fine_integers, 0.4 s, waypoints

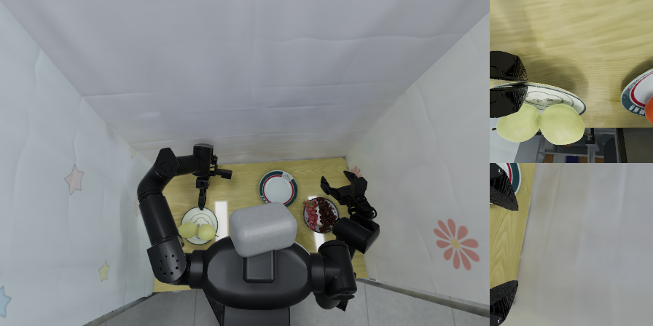R 380 -340 244, 80 21 -57, 26 -97 1, 92. L 240 239 56, -81 7 -59, -59 5 81, 4. Camera 57 45 1373, 30 0 -95, 3 -100 1
38026,-33966,24439,-26633,-3620,-14051,9240,24008,23926,5608,15977,-17369,-8897,425

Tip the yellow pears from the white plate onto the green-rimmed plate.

38026,-33966,24439,-26633,-3620,-14051,9240,24123,22060,6364,17767,-14686,-7533,0
